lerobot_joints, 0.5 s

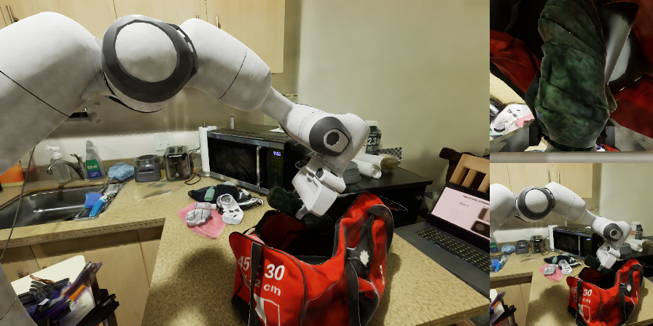R joints -6 52 -14 -71 21 90 64, 627 -129 190, -42 32 -85, -67 -74 5, 63. Camera 162 -434 515, 63 71 -33, 74 -67 -3
{"j1.pos": -6.1, "j2.pos": 51.5, "j3.pos": -13.8, "j4.pos": -71.1, "j5.pos": 21.0, "j6.pos": 89.8, "j7.pos": 64.0, "grip.pos": 80}

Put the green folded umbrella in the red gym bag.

{"j1.pos": -4.0, "j2.pos": 50.0, "j3.pos": -13.9, "j4.pos": -84.5, "j5.pos": 22.1, "j6.pos": 114.7, "j7.pos": 61.5, "grip.pos": 28}
